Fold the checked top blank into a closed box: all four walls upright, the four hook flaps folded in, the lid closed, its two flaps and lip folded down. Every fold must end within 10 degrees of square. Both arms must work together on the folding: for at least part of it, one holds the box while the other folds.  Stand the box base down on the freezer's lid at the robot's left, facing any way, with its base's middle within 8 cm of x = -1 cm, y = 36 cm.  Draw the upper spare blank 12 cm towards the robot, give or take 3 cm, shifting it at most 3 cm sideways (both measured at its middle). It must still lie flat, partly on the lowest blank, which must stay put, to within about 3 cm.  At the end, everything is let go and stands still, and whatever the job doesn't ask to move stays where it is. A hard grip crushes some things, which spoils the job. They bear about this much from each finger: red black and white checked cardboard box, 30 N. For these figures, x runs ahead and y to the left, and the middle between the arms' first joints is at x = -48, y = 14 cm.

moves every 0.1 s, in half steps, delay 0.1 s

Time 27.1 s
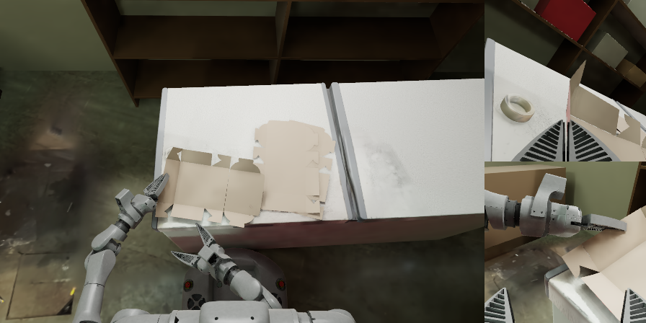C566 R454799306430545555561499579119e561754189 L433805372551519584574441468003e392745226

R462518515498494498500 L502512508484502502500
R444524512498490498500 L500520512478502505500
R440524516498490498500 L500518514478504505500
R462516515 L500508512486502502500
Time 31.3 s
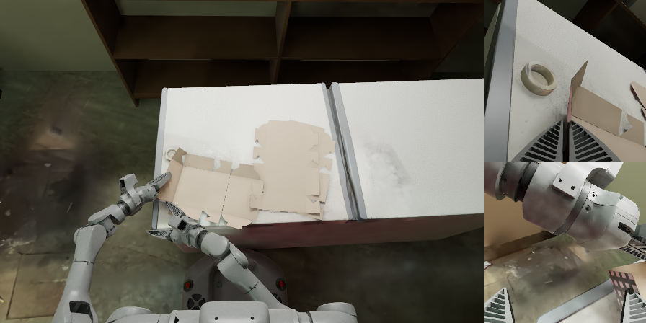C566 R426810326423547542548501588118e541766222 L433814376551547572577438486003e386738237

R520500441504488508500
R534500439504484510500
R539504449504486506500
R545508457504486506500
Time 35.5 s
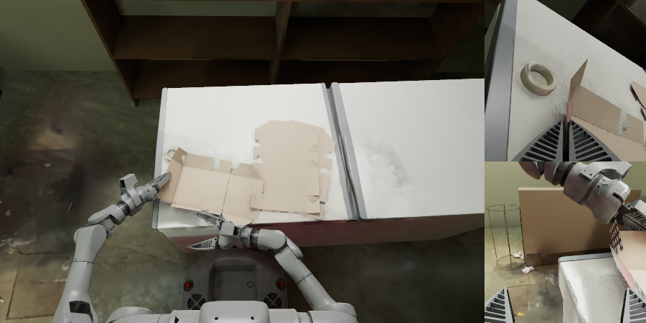C566 R460816317407531517518499598118e573768227 L433814376551547572577438486003e386738237

R509506530
R504508514
R505510474
R510508442
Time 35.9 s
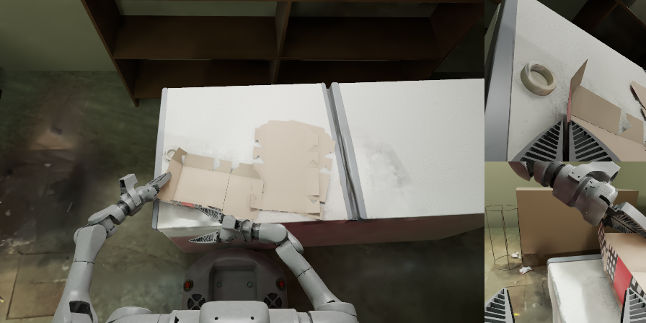C566 R461815321407531518518498598118e573769229 L433814376551547572577438486003e386738237

R512514428
R530516435
R548514443
R552512446
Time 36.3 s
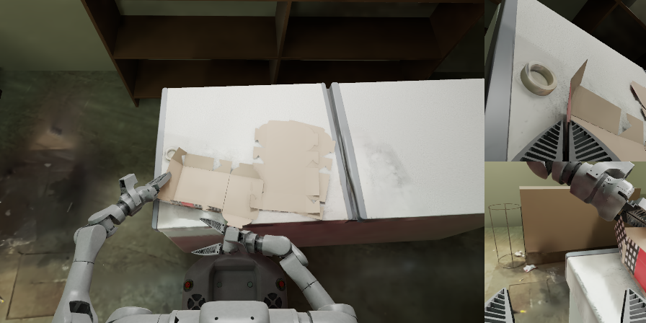C566 R466816310407532518519499598118e577766220 L433814376551547572577438486003e386738237

R559516458
R565520470
R567522474
R567524478
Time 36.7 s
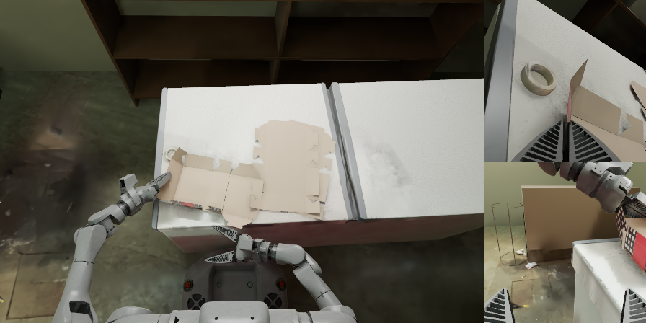C566 R480819303407532518519499598118e584762213 L433814376551547572577438486003e386738237

R568526484
R568526486
R542512505
R519500521
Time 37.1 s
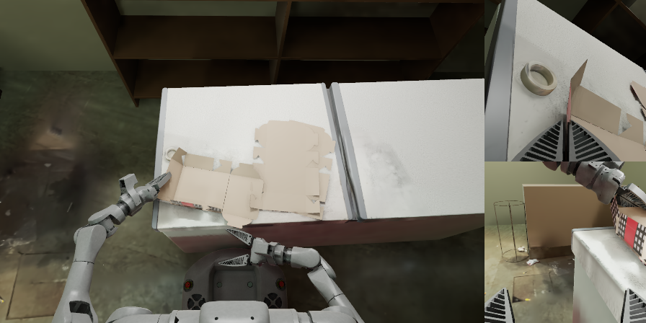C566 R491822301407532518519499598118e588760213 L433814376551547572577438486003e386738237

R509480534
R509468536
R509470540
R511474546
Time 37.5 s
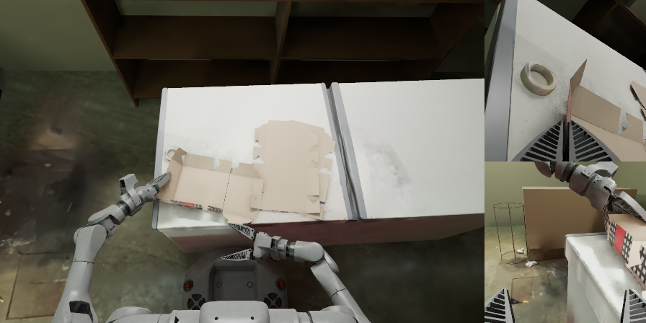C566 R493817307407531518518499598118e590761216 L433814376551547572577438486003e386738237

R512486552
R511498548
R509506536
R504506516
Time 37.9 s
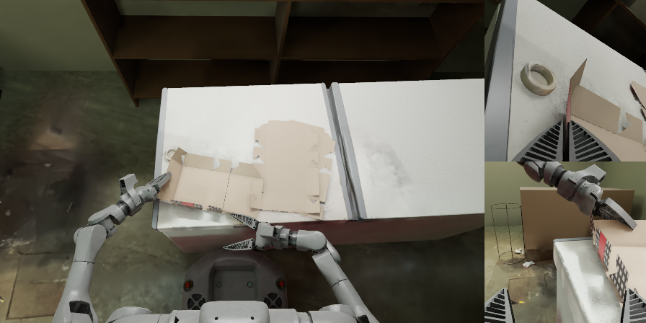C566 R495813316407531518518498598118e590762221 L433814376551547572577438486003e386738237

R500506504
R495488480
R493468462
R497482468494502500500
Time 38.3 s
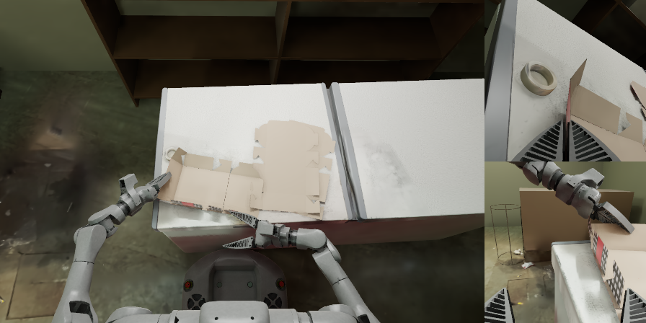C566 R494810315407531518518497598118e591762221 L433814376551547572577438486003e386738237

R502504484494502498500
R504512496
R504510498
R504512500
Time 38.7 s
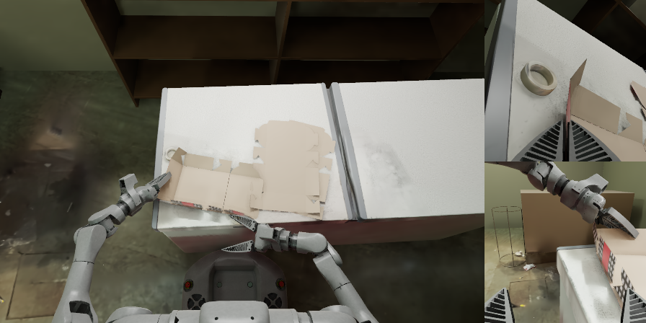C566 R494808312407531518518498598118e592760218 L433814376551547572577438486003e386738237

R504512500
R502508500
R502506500
hold
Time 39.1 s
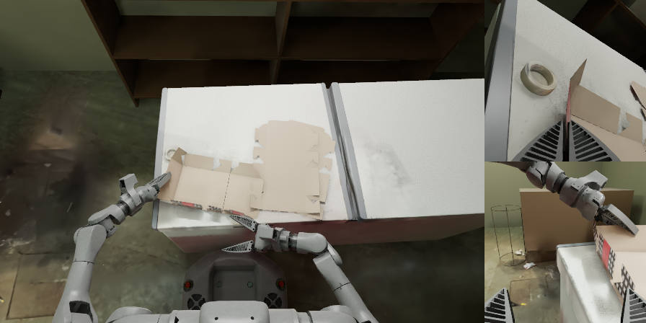C566 R494809312407532518519499598118e592760217 L433814376551547572577438486003e386738238

hold
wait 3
R512490500504502494472 L500500502498502500500
R524478497508504488472 L502500504496504500500
R526476489510502486489 L504496508498510500500
